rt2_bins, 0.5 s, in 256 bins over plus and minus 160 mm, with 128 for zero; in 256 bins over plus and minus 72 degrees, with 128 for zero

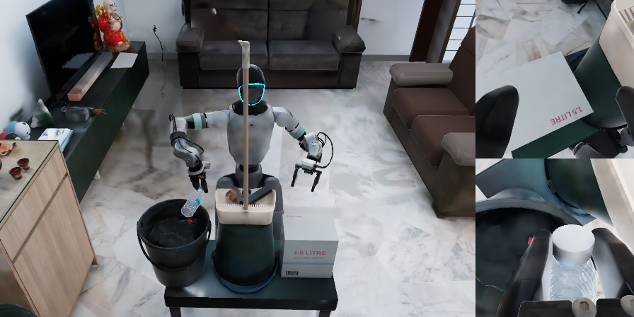R 238 -236 840, 13 19 -97, 48 85 23, 27. L 292 181 870, 66 -40 -63, -51 -86 1, 75. Camera 1514 -216 1900, -81 8 -58, 10 99 0

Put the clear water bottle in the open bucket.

0 137 95 82 126 131 113 255 128 128 128 128 128 128 0
